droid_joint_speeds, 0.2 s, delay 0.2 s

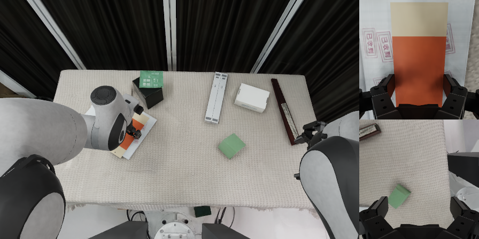R joints -6 -41 -4 -153 -3 112 47, 322 -314 323, 0 0 -100, -98 18 0, 85. L joints -5 22 0 -140 0 162 -21, 473 205 18, -1 0 -100, -50 -87 0, 65. Camera 215 -2 854, 36 0 -93, 3 -100 2

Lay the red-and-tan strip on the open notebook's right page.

[0.00, 0.00, 0.00, 0.00, 0.00, 0.00, 0.00, 0.00, 0.00, 0.00, 0.00, 0.00, 0.00, 0.00, 0.00, 0.37]
